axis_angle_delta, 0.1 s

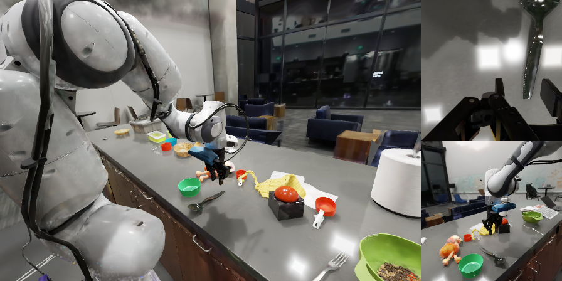R 440 118 129, 2 5 -100, 4 100 5, 44. Camera -14 -341 543, 65 69 -33, 71 -70 -8

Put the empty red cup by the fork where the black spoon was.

position: 1.6 -3.1 1.2; rotation: -0.66 0.69 0.30 1.9; gripper: 4.5
